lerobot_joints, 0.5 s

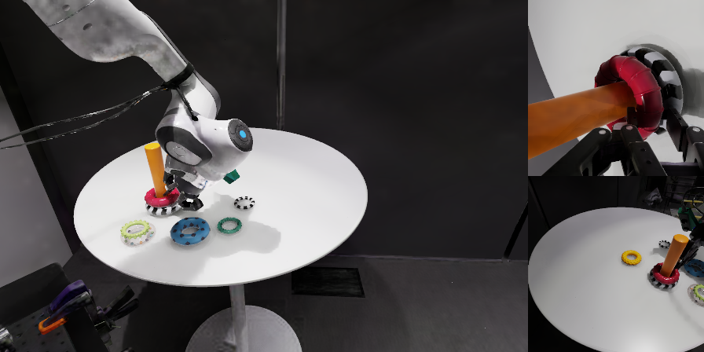R joints 17 24 -13 -127 64 119 126, 477 190 52, -16 71 -69, 11 -68 -72, 34. Camera 170 -488 518, 60 62 -50, 71 -70 -1
{"j1.pos": 17.3, "j2.pos": 24.3, "j3.pos": -13.2, "j4.pos": -126.7, "j5.pos": 63.9, "j6.pos": 119.4, "j7.pos": 126.5, "grip.pos": 38}

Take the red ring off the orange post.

{"j1.pos": 17.1, "j2.pos": 25.4, "j3.pos": -12.5, "j4.pos": -126.3, "j5.pos": 66.0, "j6.pos": 119.8, "j7.pos": 124.2, "grip.pos": 38}
